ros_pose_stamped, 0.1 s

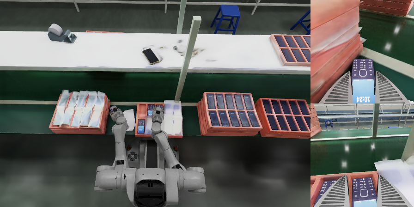R 649 -57 63, 88 -9 -46, -11 -99 -1, 69. L 625 348 20, 66 40 -64, 52 -85 0, 54. Camera -105 -15 1394, 51 0 -86, 1 -100 1
right_pose: {position: {x: 0.6491, y: -0.0565, z: 0.0631}, orientation: {x: 0.852, y: -0.051, z: 0.520, w: 0.023}}
right_gripper: {position: 0.0688}
left_pose: {position: {x: 0.6249, y: 0.3482, z: 0.0199}, orientation: {x: -0.871, y: -0.245, z: -0.409, w: 0.116}}
left_gripper: {position: 0.0539}

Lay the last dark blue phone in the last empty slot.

right_pose: {position: {x: 0.6479, y: -0.0563, z: 0.0685}, orientation: {x: 0.853, y: -0.051, z: 0.520, w: 0.023}}
right_gripper: {position: 0.0712}
left_pose: {position: {x: 0.6246, y: 0.3470, z: 0.0249}, orientation: {x: -0.872, y: -0.243, z: -0.409, w: 0.116}}
left_gripper: {position: 0.0429}
